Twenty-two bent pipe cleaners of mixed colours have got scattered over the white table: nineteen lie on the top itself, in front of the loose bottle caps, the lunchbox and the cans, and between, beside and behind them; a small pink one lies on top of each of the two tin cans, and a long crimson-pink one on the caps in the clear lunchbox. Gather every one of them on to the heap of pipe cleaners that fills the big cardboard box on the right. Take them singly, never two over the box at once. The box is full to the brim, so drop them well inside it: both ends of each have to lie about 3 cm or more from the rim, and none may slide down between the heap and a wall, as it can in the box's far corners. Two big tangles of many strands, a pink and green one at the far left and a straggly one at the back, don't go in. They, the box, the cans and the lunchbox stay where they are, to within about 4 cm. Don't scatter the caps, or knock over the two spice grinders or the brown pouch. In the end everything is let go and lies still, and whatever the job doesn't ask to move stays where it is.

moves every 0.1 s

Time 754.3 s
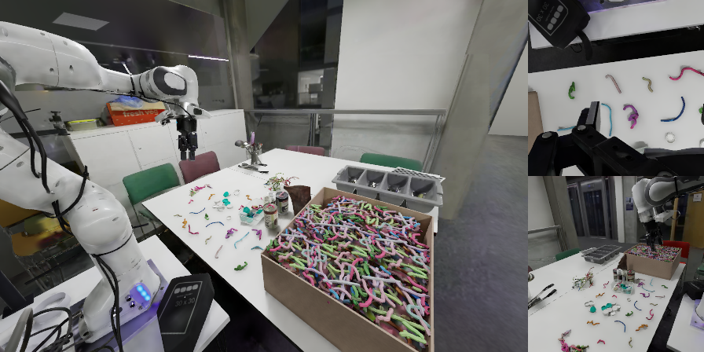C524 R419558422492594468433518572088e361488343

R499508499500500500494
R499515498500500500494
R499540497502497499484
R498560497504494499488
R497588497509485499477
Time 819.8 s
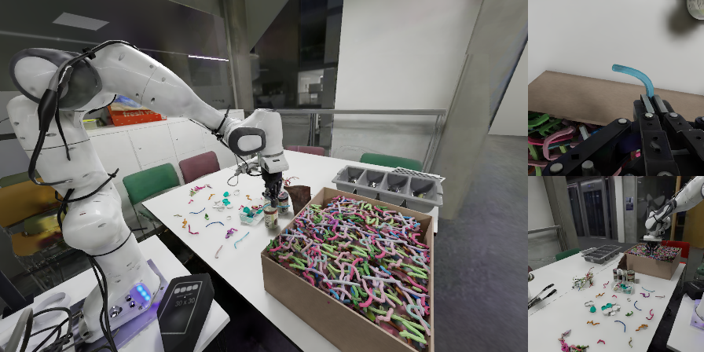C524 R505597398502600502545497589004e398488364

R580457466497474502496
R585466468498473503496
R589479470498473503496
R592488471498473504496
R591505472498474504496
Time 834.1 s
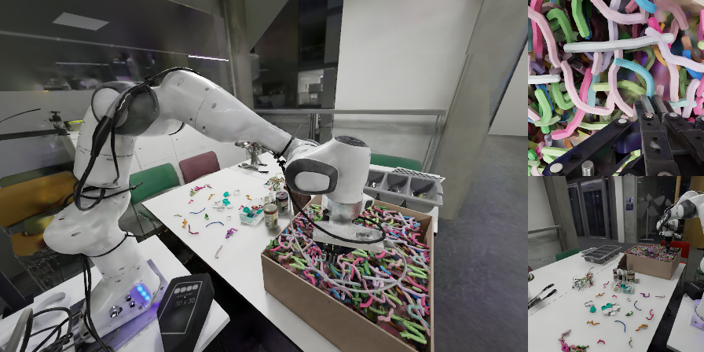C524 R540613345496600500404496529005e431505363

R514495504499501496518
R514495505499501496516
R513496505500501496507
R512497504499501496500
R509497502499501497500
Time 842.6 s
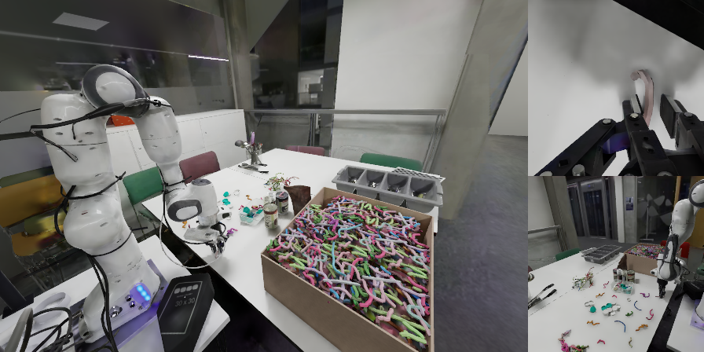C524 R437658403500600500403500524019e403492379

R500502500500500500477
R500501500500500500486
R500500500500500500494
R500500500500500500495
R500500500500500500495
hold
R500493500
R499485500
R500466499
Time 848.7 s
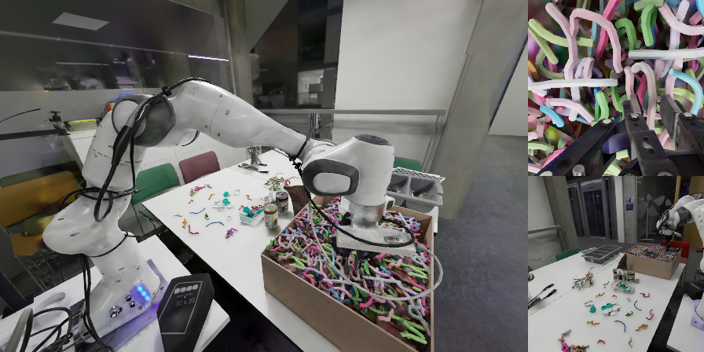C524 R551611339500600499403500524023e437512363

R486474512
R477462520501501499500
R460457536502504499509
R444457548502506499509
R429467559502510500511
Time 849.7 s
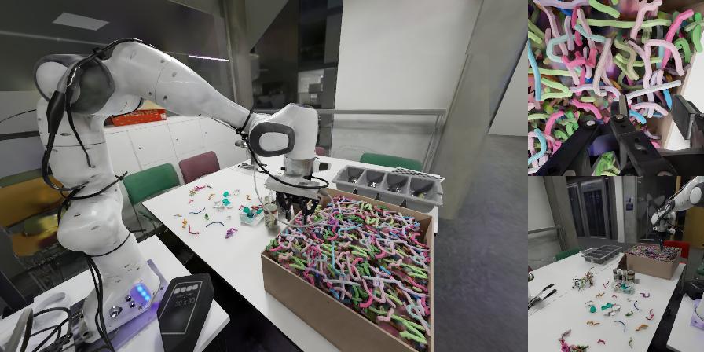C524 R516597372496600497412498548045e406491364

R423515563502520496509
R425517563502521495505
R426520561502521495506
R428522560502521495500
R430526558502521496500
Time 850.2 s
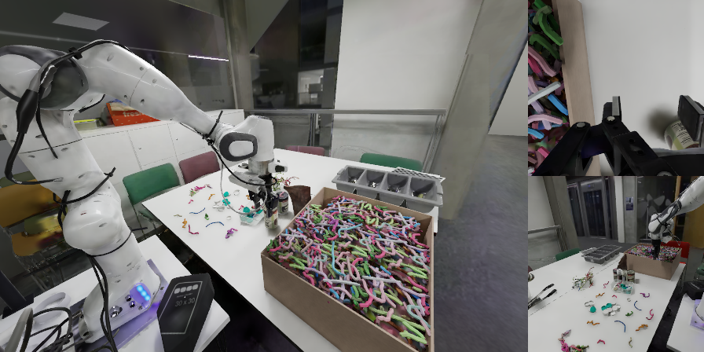C524 R489605396497600497428499570054e391486360

R432528556502521496500
R435532555502520496500
R436535554502519496500
R438540553502517496500
R440544553503515497500
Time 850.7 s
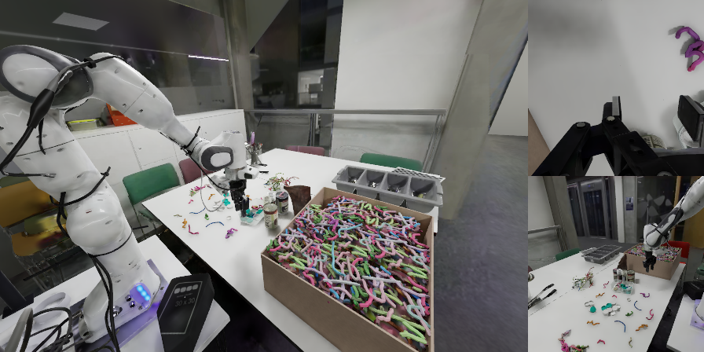C524 R464619417499600497447502585054e387486362

R447548548503513498500
R454552544503511499500
R468552534503508499500
R478550526503506500500
R489541517503504500500
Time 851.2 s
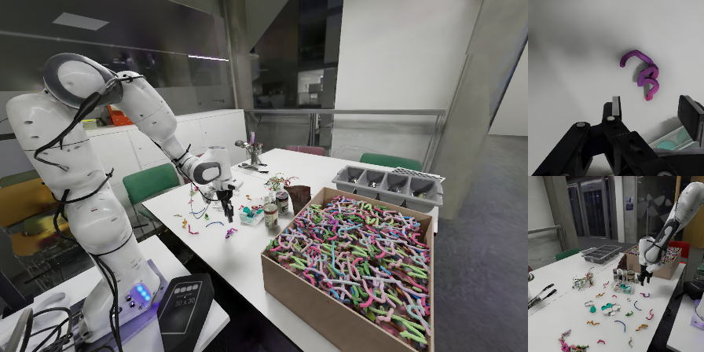C524 R448636430500600498455502589054e391488372

R496532511502503500500
R500519508502503500500
R501509507502502499500
R502503508503502499500
R502500509503501499500
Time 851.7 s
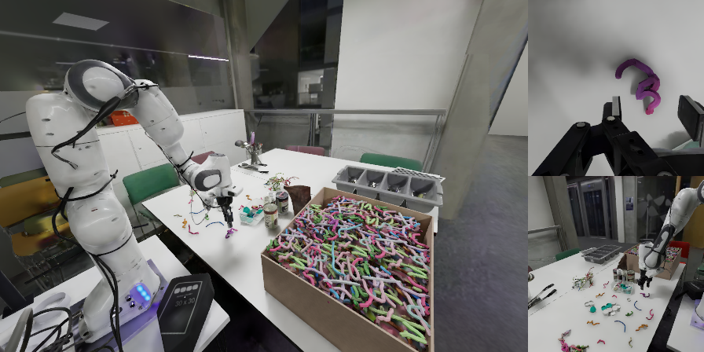C524 R447642430499600497457502590054e396490377

R502500508503501499500
R502500508
R501501506
R501501504
R501501502
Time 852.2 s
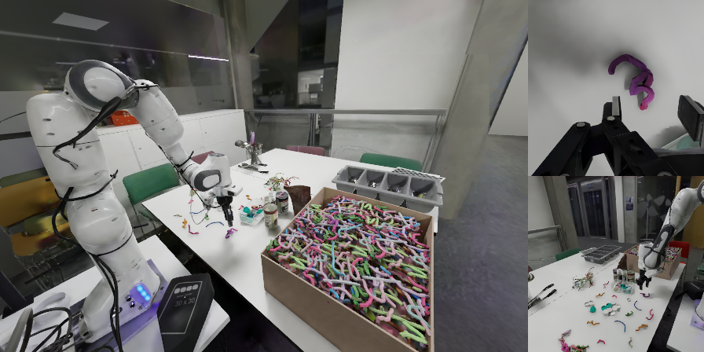C524 R447642432500600500458500591054e396490377

hold
hold
hold
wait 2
R501506499
R501512499
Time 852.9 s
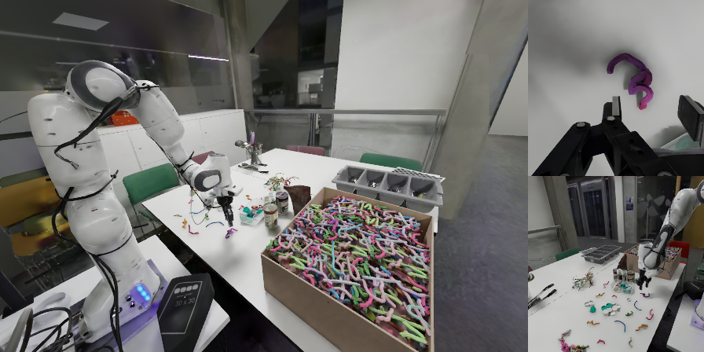C524 R447643432500600500457500590054e397490378

R500525499
R500535499
R500537499
R501535499
R502527500
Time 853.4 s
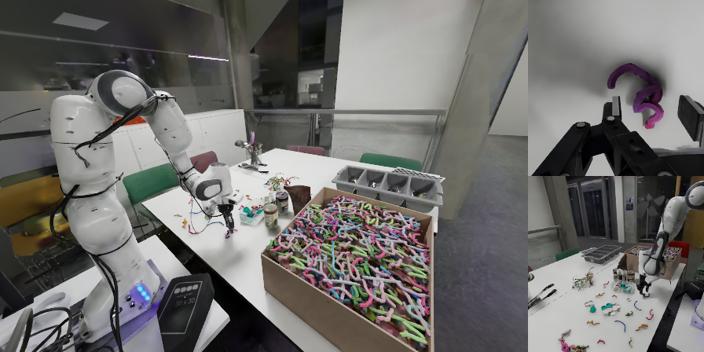C524 R447653432500600500457500590054e403495385

R502520501
R502513501
R502509501
R502505501
R501502500
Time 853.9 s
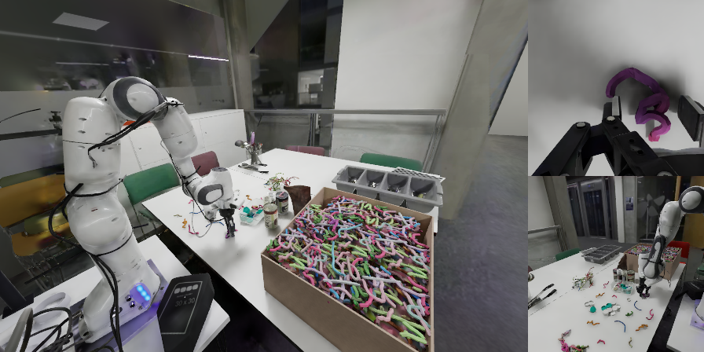C524 R447658432500600500457500590054e406498389

hold
hold
R501499500500499500460
R501499500500499500460
R501499499500500500460
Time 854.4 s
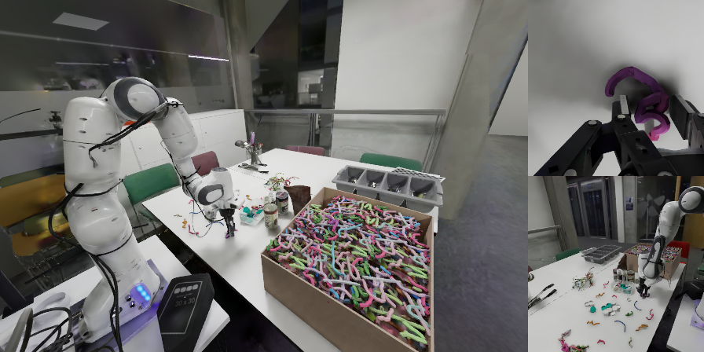C524 R447658432500600500457500590036e407498389

R500499499500500500460
R500499499500500500470
R500499499500500500475
R499499499500500500475
R499499499500500500475
R499499500
R499499499
R499499499
R500499499
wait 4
R501492499
R502484498
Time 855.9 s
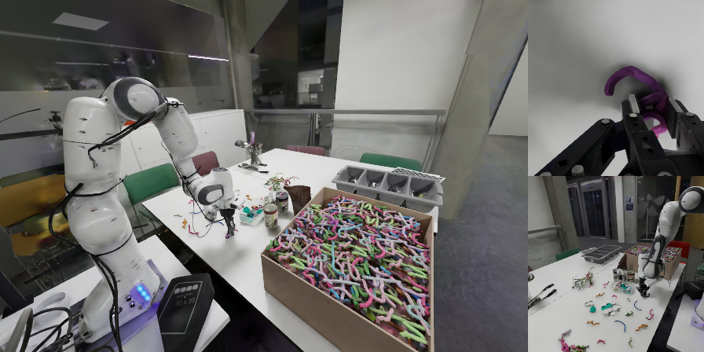C524 R448658432500600500457500590025e406497388

R512467493
R520452487
R536437477
R549427469
R559426464
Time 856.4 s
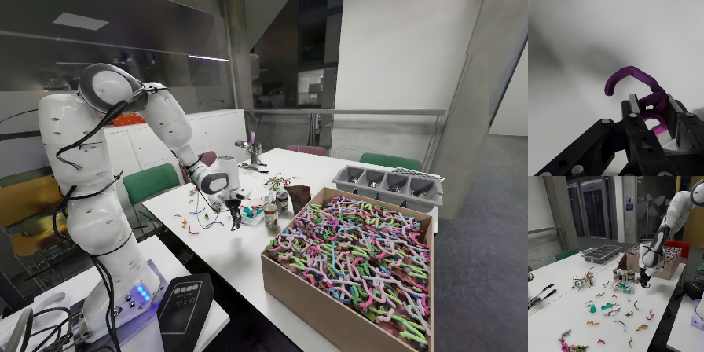C524 R459641427501600501457500591025e400491378

R564428462
R567434461
R569439462
R572445462498499501490
R574449462497499502490
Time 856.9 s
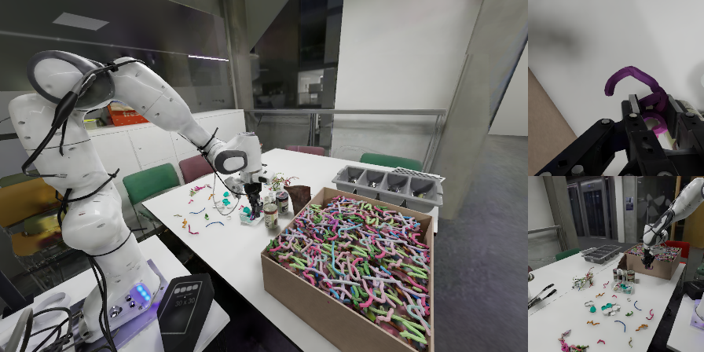C524 R486617412501600502458499591025e396488367

R577453462497499502490
R580457462497499502490
R584464462497499502490
R587469462497499503490
R590475463497499503490
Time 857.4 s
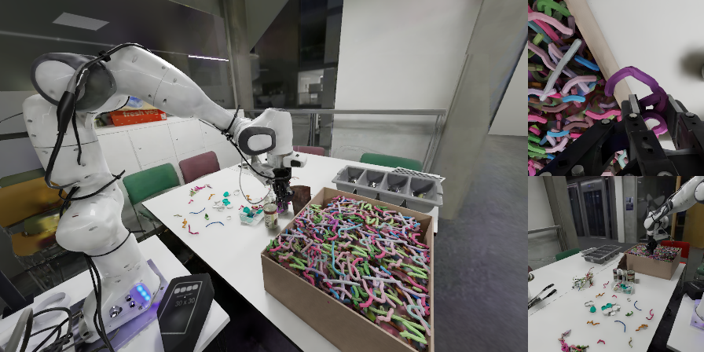C524 R514598395503600501458500591025e404490366

R592479465498499503490
R594486466499499503490
R596491466499499503490
R594502468499499503490
R592511470499499503490
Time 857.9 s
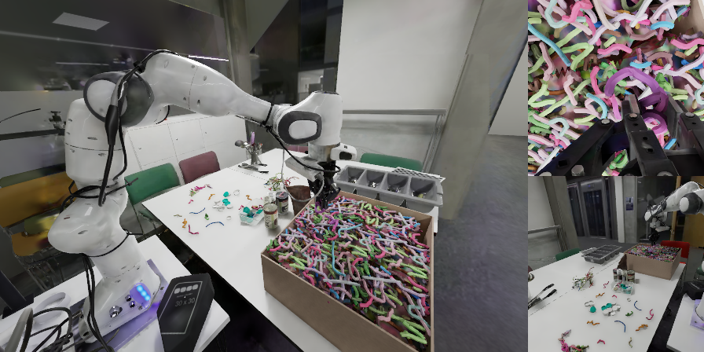C524 R544590379502600501458501591025e425501368

R584527475499499503490
R577540479499499503490
R562551488499499503490
R549556496
R533548504
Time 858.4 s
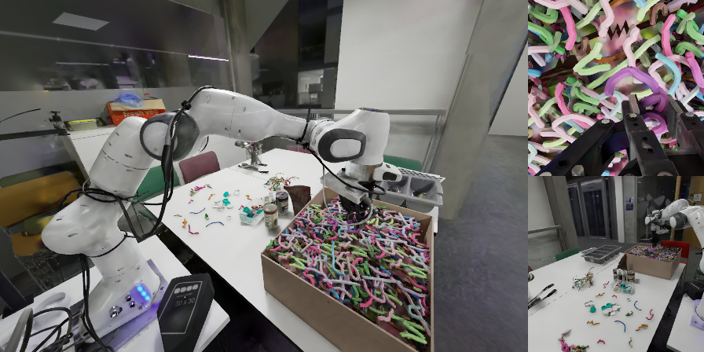C524 R566603368500600500458501591025e445522367

R522537508
R514521511
R510509512
R507504512501498500518
R504503511501499500518
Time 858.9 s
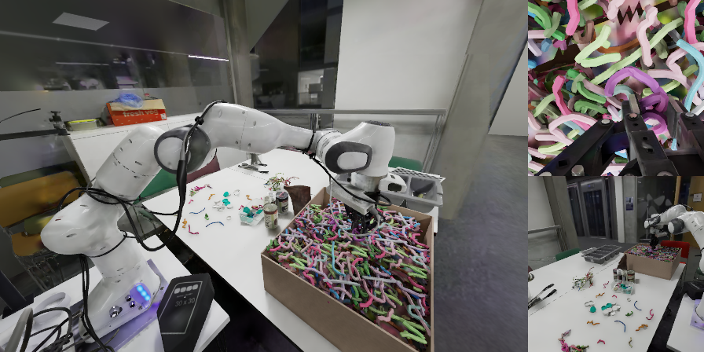C524 R570609368501600499458501591029e450529366

R503505510501499501518
R502506510501499501510
R502505509
R502505506
R501503503
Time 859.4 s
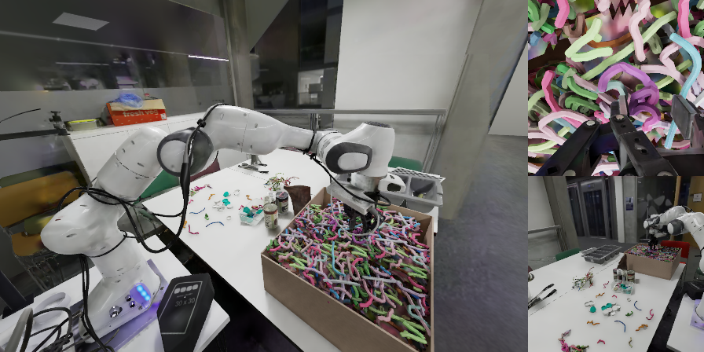C524 R570611370500600500457500590043e450531367

hold
hold
hold
hold
hold
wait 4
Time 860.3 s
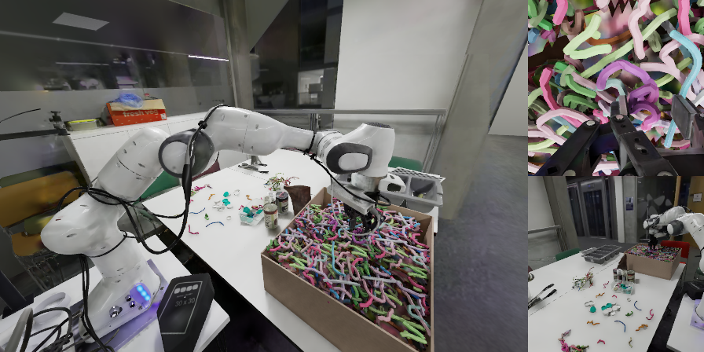C524 R570611371500600500457500590043e451532367

R497493502
R496487504
R491475517500499500500
R485464528
R475459548500496500500
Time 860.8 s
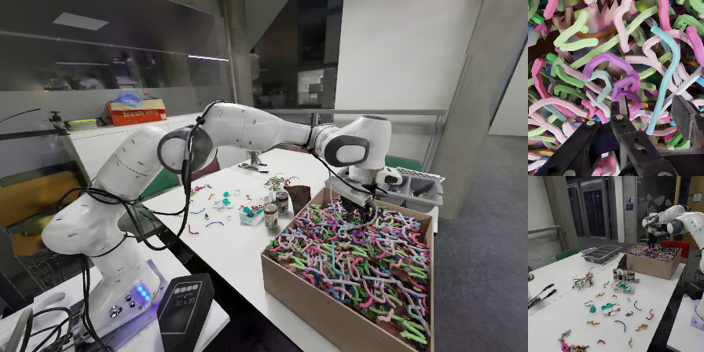C524 R569605376500600500454500589043e449529369

R466459562499494501500
R457467573499491501493
R452475577498488501493
R450483576498485501493
R450488575498484500500
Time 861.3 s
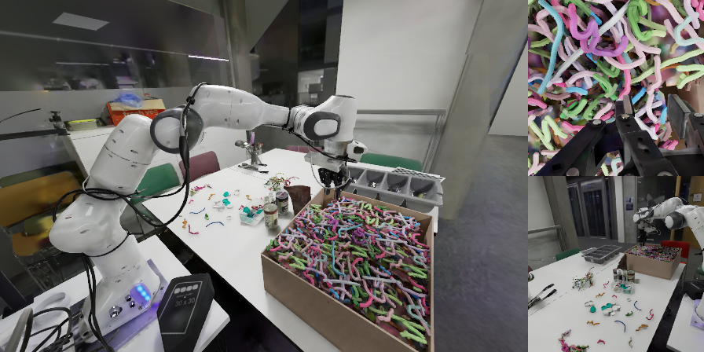C524 R556594406499600501441498581034e440519378

R451493574498482500495
R454495574498480499500
R456498574498479498500
R458500574499478497500
R460503575499479497500
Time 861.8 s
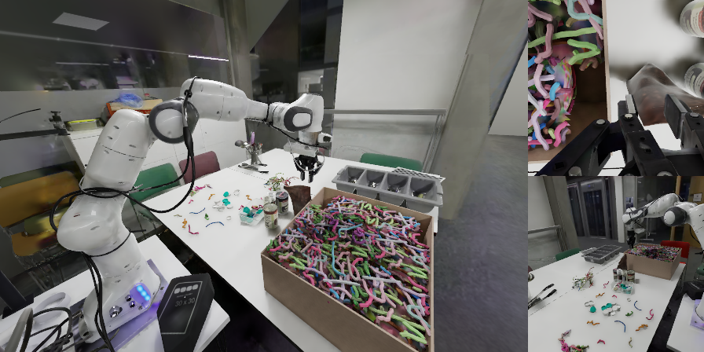C524 R539592438497600501423497563031e432514387

R461504575499480496500
R463506575499482496500
R464508576499483496500
R469512571499486496500
R475515568499489496500
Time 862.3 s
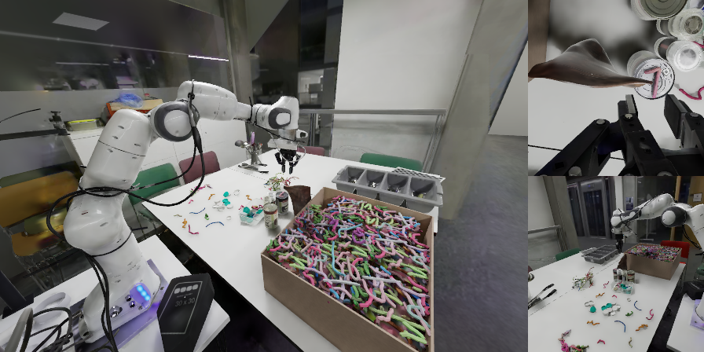C524 R521594467496600500411497545031e427515395

R484518557499494496500
R491520549500497496500
R500529532500500496500
R507537519500501496500
R511544509500501496500
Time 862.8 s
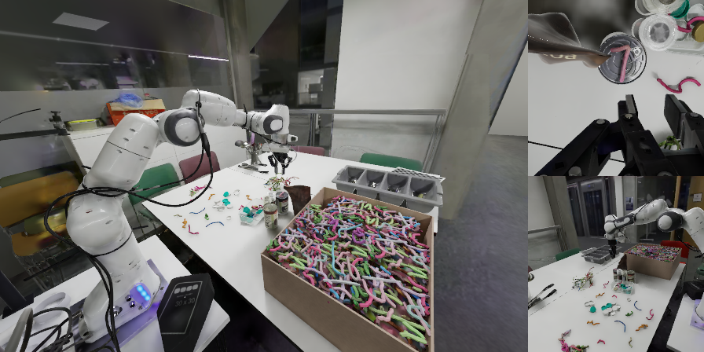C524 R514604481496600500408497540031e427520402

R511548505500501496500
R508541504500501496500
R506532503500501496500
R505518502500501496500
R504507502500501496500
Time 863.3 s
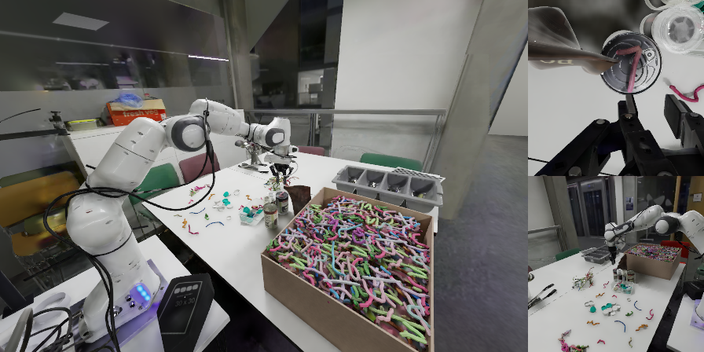C524 R516617481497600499408497540031e429525404

R504501503500501497500
R503500503501501497500
R503500503501501497500
R503500503501501497500
R502500501
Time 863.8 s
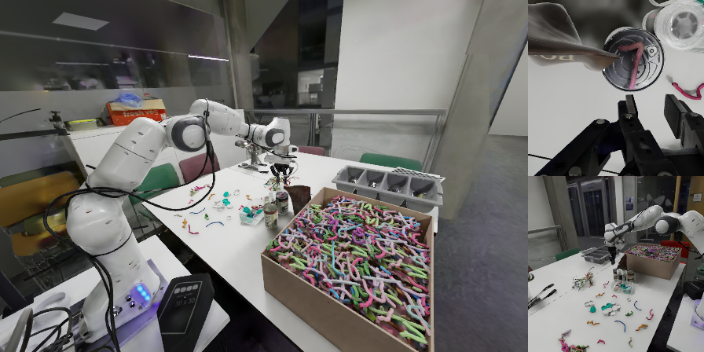C524 R516617482499600500408499540031e430525404

hold
hold
R500499498
R499498498
R498498499
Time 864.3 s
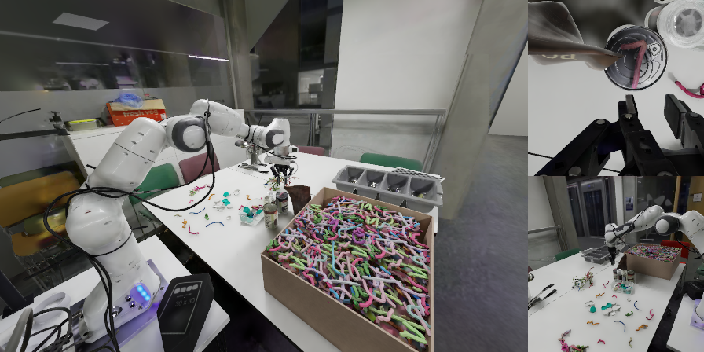C524 R517617482500600500409500541031e430525403

R498498499
R498498499
R499499499
hold
hold
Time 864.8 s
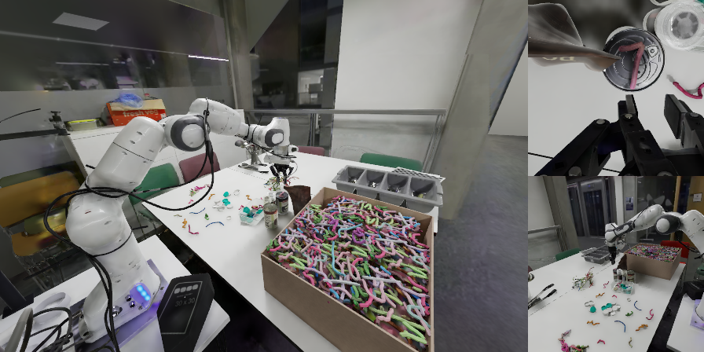C524 R516617482499600500409499541031e430524403

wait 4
R502506500
R503512500
R505525498499499499500
R507535497
R507538498500499500507
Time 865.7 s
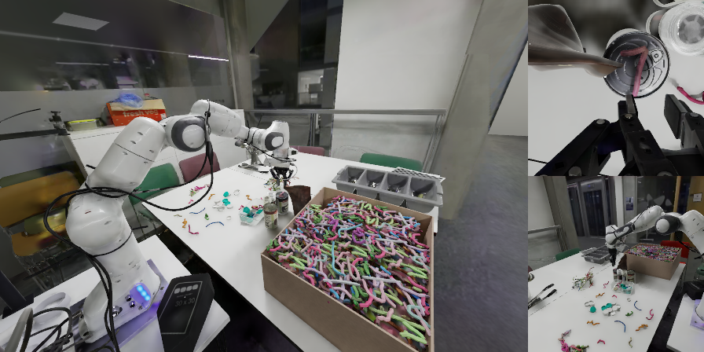C524 R516622481500600500409500540032e430525403

R507537499500499500507
R507529501500499500505
R506522502
R505515502
R505512502
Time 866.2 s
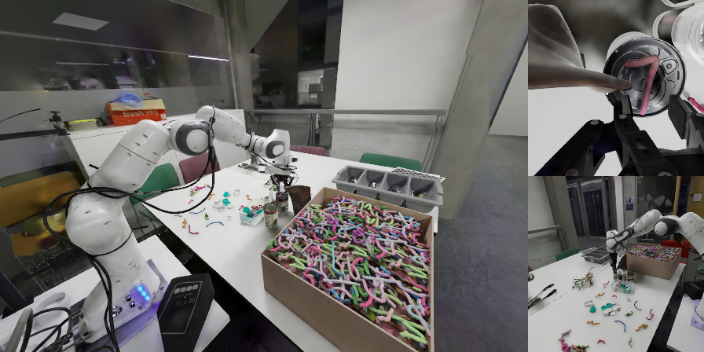C524 R517630480500600499409500541038e431528404

R505509502
R505507502
R505506502
R505506502
R505506502500498500462
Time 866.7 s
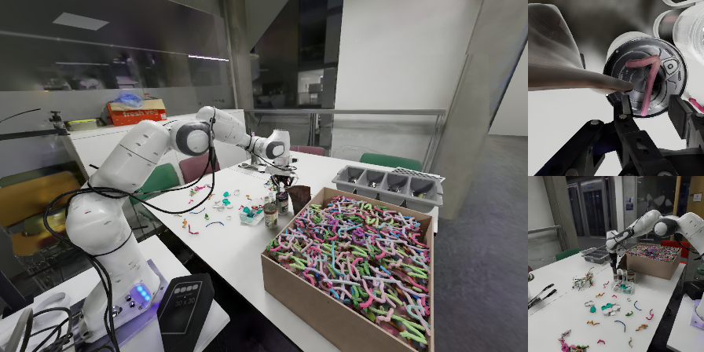C524 R517631480500600499409500541036e432529404

R505506502500498500463
R505505502500498500466
R504504503500499500476
R502504503500499500486
R501504502500499500495
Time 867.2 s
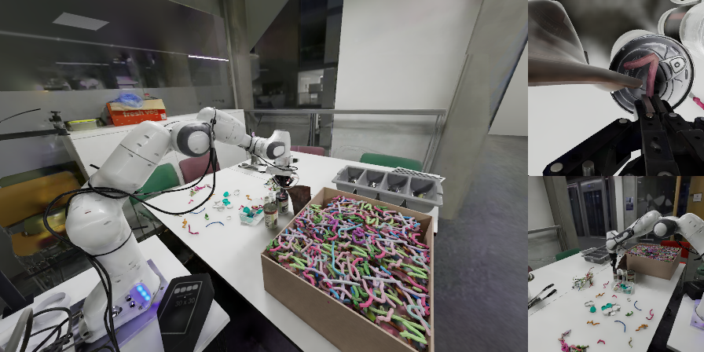C524 R518631480501600499408501540003e432530404

R500504502
R499504501
R499504501
R499504501
R499504501
R499504501
R498504501
R498504500
R498504500
R498504500
R498504500
R498504500
R498504500
R498504500
R498504500
R498504500
R498504500
R498504500
R498504500
R498504500
R497499502
R496495505
R495490507
R494484509
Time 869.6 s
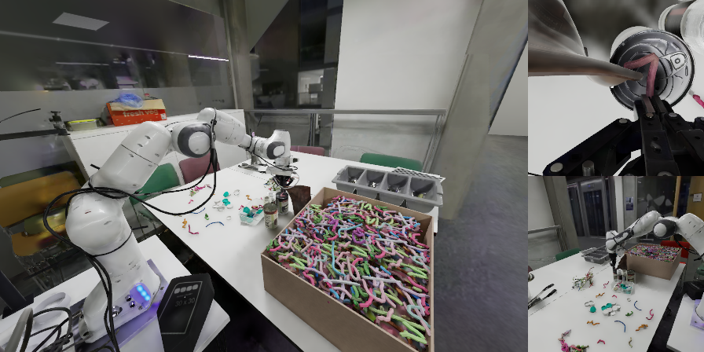C524 R518631482501600500408501539003e432530405

R491474512
R490466514
R487453518
R485443521
R484440520499503501497
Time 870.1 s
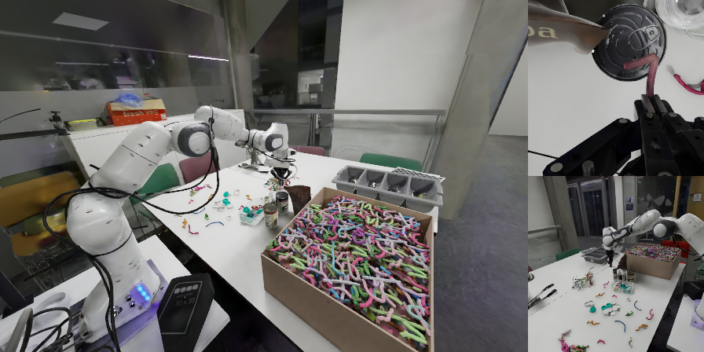C524 R516621489501600501407501537003e431530406

R484441518499503501497
R490449502499503501497
R495457487498503501497
R504462462498503501497
R509463443498503501497
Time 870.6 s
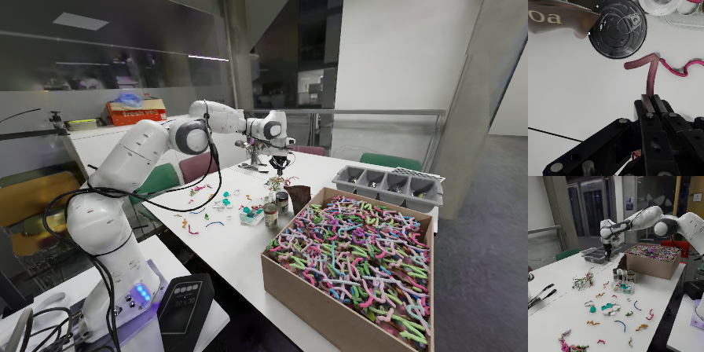C524 R516608490501600501408501538003e429527405

R514464421498502501497
R514464406
R513465399499502502497
R511467398
R509471400501504501497
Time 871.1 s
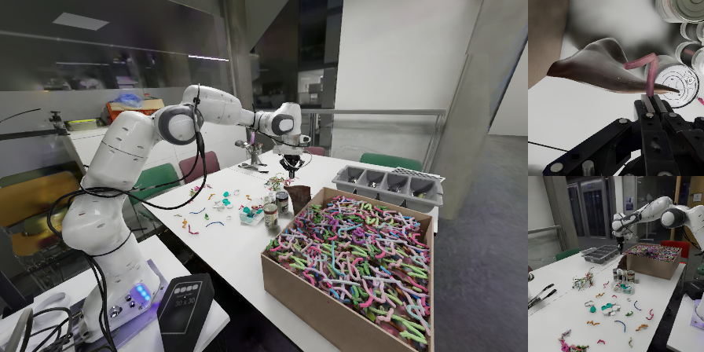C524 R529599458501600498409502540003e430516392

R507474403502504501497
R506478406502505501497
R506480408503506501497
R508482409503507501497
R509483410504507500497
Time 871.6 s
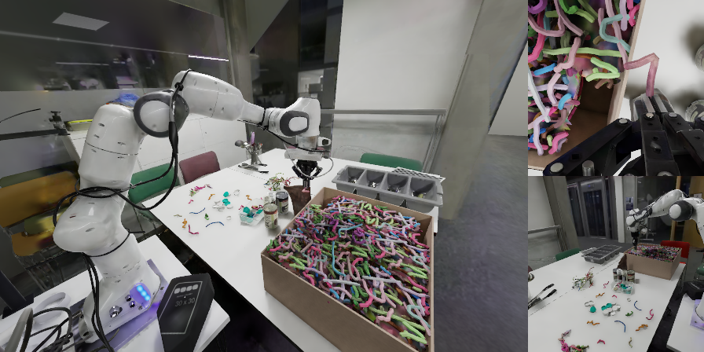C524 R539594421500600496411502546003e429508380

R510485411504507500497
R511487412504508500497
R512490413504508500497
R513492415504508500497
R515497416504507500497
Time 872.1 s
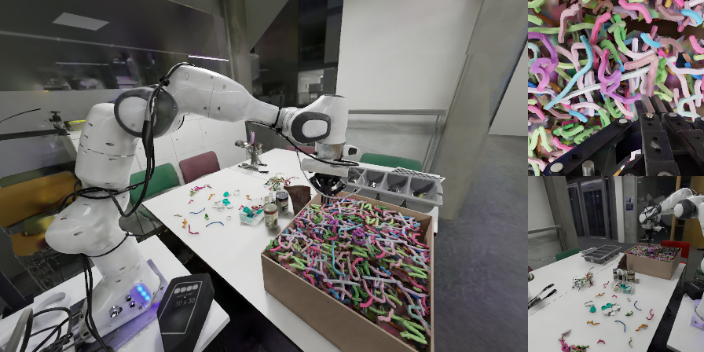C524 R548593385500600496416502554003e432507370

R517501417504507500497
R521508418503506499497
R525514419503506499497
R526522426503505499497
R527528432503504499497
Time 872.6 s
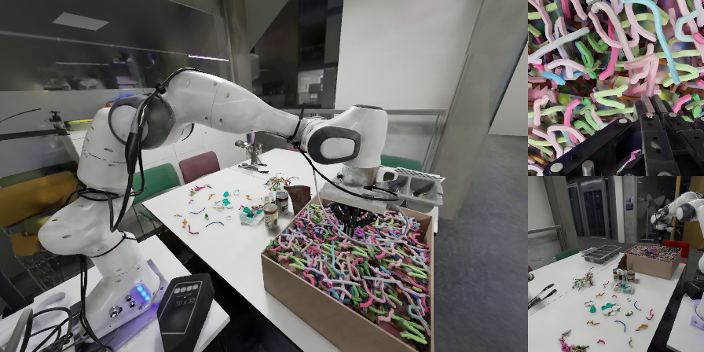C524 R555600352498600497420501560003e438512361

R523531448503502498497
R520531462503502498497
R515524478503501498497
R512515489503501498497
R509503497503501498497
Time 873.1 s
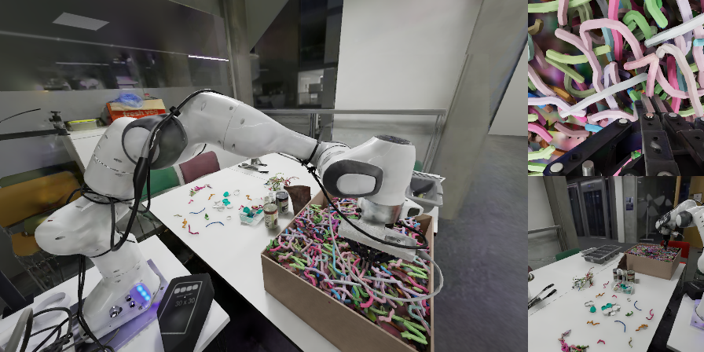C524 R561613338499600497421501561003e445520356

R505497501503501498497
R503496502503501499518
R502496501503501499518
R501497501503501499515
R500498501503501499506
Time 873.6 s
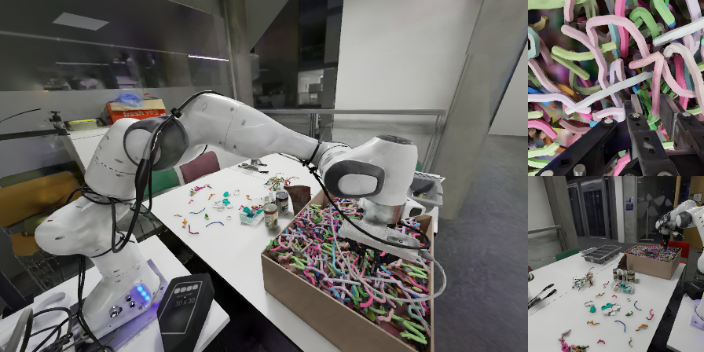C524 R562612338499600498421501561021e446521355

R500497501503501499500
R500497501
R500497501
R500497501
R500497501
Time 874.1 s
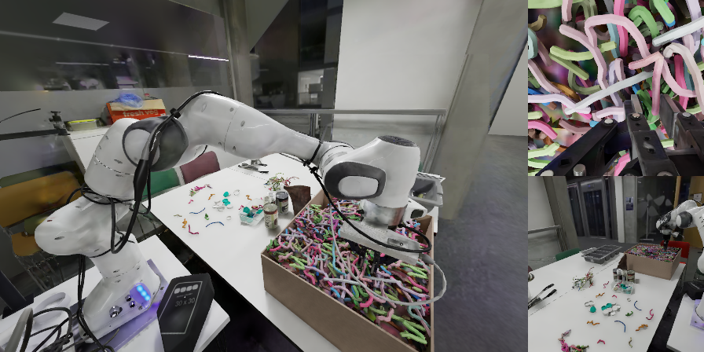C524 R562612338500600500421500562021e446521355

R500497501
R499497501
R499497501
R499497501
R499498501
R498498501
R498499501
R498499501
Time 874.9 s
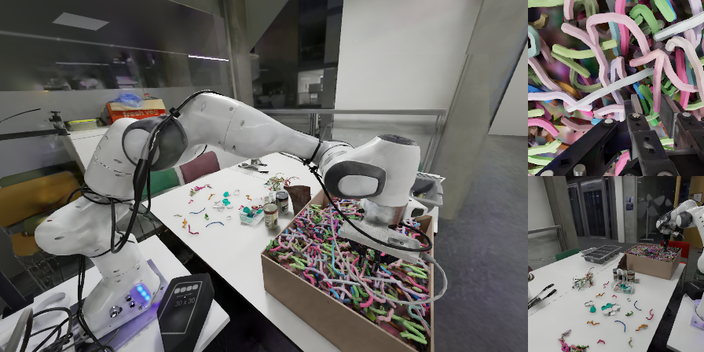C524 R562612338500600500421500562021e445521355

R498500500
R498500500
R498500500
R498500500
R498500500
R498500500
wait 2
R499493501
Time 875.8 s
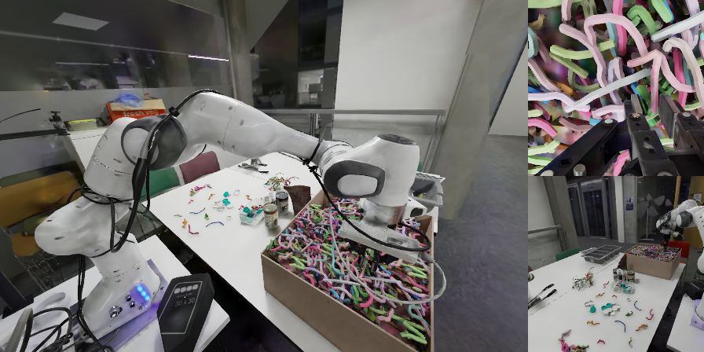C524 R562612338500600500421500562021e445520355

R498486503
R493470511499502500500
R488456519499504501500
R476447536500509501500
R466443549500514502500
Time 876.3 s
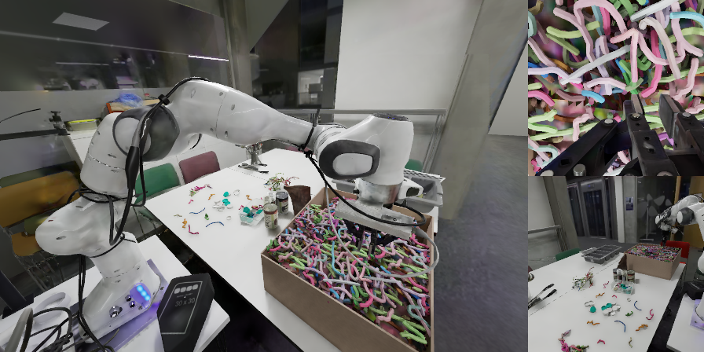C524 R560599346503600502423501564021e440515357

R455452563499520502500
R448461570499525502500
R443474573499530502505
R441483573498533501505
R443492571498537500505
